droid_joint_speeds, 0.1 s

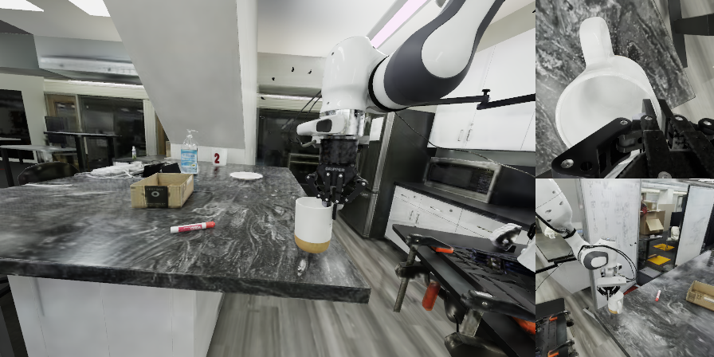R joints -45 11 44 -145 -13 149 -64, 445 13 124, -5 1 -100, -96 27 6, 6. Camera 503 425 273, 23 -95 -21, -97 -25 8

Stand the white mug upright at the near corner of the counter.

[0.03, 0.05, -0.04, 0.00, -0.09, 0.04, 0.10, 1.00]
